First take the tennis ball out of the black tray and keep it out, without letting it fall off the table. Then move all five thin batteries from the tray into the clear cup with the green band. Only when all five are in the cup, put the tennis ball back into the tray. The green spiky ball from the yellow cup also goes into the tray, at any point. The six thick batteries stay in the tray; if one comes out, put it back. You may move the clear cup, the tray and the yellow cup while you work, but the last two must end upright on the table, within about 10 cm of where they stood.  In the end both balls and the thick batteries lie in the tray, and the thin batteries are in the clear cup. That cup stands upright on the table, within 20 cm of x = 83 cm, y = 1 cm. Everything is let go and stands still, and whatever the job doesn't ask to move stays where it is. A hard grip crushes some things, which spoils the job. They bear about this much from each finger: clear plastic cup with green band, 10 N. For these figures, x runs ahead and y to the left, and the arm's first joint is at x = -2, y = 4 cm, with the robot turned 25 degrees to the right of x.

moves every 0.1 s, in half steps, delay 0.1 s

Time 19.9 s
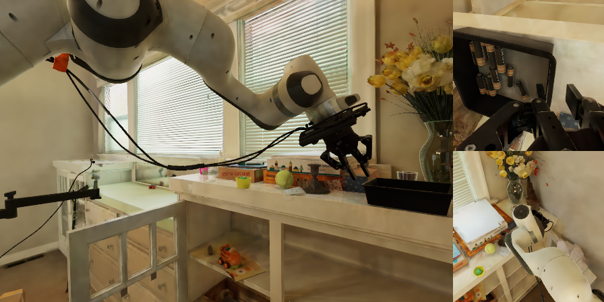C502 R592527398549587499434538564030e454456346

R543548514
R535532516505498497500
R523514515505498497500
R514504515506496499500
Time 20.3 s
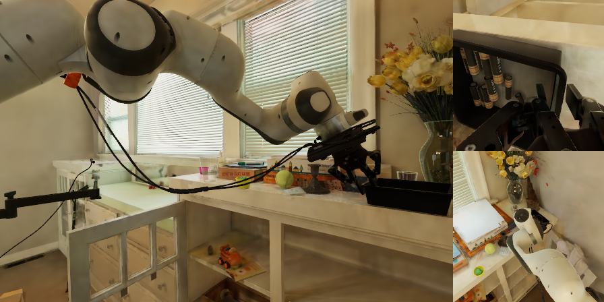C502 R597534398550586499434539565030e458464347

R509498513504498500500
R505496511
R503498510
R503500510
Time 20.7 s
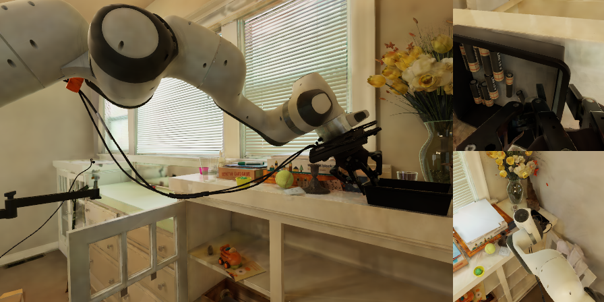C502 R598534399551586499435540565030e459466347

R500502509505498502470
R500502504504498503470
R499502503501496502473
R500500500500496500482
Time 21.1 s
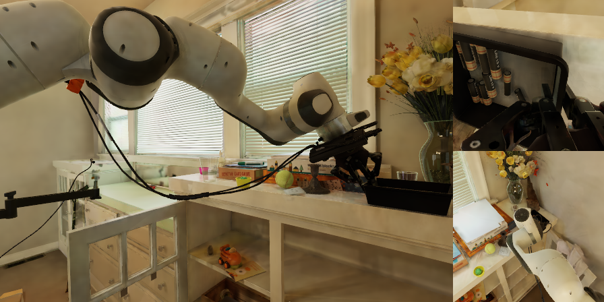C502 R598534400550586501434538565009e459466347

R498500501500498500491
R498500501500498500492
R499500503500498500492
hold
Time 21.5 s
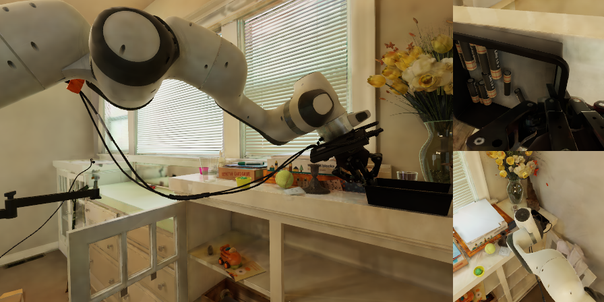C502 R598534400550587501434538565008e459467346

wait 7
R495484494
R488468486
R473460469500496500492
R458454452500494500492
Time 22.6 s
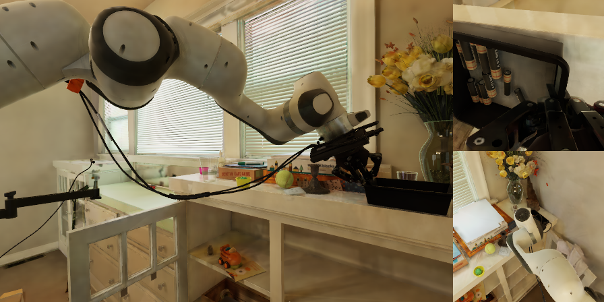C502 R597533399550587502433538564008e458463345

R444452441500492500492
R430452437500490500492
R421456459500492500492
R417462481500494500492
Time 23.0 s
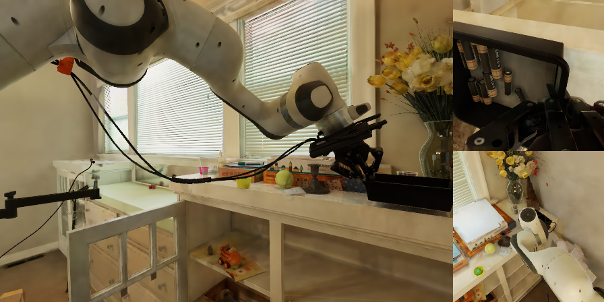C502 R592529394550587505430537561008e454452343

R420470506
R429474520
R440476528
R452478529
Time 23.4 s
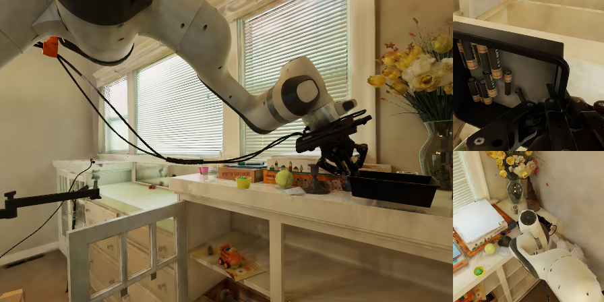C502 R583528399548588507427535559008e450446343

R462478526497504495492
R470478524497506495492
R478476513496506493492
R485476505496506493492
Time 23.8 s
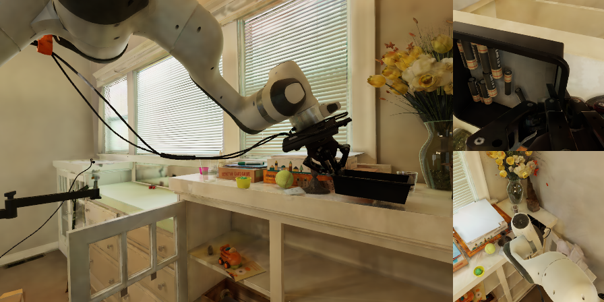C502 R578528407547588508426534558008e447444345

R491476491495508494492
R497476481495508494492
R499476476495508494492
R499476476496506496492
